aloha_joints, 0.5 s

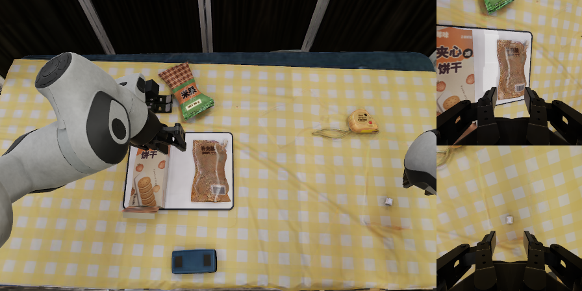R joints -9 -1 -21 -142 0 142 -56, 405 -484 152, 0 0 -100, -33 -94 0, 40. L joints -24 -1 10 -140 -35 140 -34, 472 83 179, 1 -38 -93, 3 -92 38, 40. Camera 207 -50 858, 37 3 -93, 4 -100 -2
[-0.414, -0.013, 0.182, -2.440, -0.606, 2.442, -0.585, 0.47, -0.151, -0.009, -0.374, -2.485, -0.008, 2.473, -0.970, 0.47]

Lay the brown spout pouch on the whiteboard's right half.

done
